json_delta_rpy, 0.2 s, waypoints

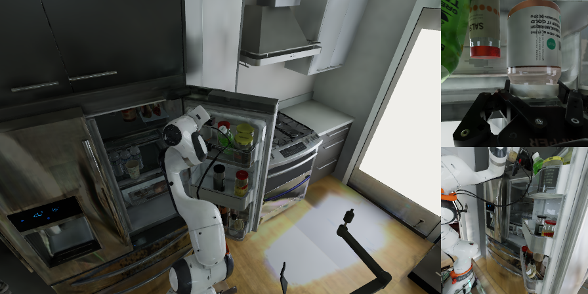R 425 -331 788, 72 -63 -28, 66 75 2, 74. Camera -456 38 1295, 72 -38 -58, -46 -89 0

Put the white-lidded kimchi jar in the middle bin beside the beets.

{"arm": {"position": {"x": -6.9, "y": 0.3, "z": 9.1}, "rotation": {"roll": -1.2, "pitch": 0.4, "yaw": -0.2}, "grip": 0.38}}
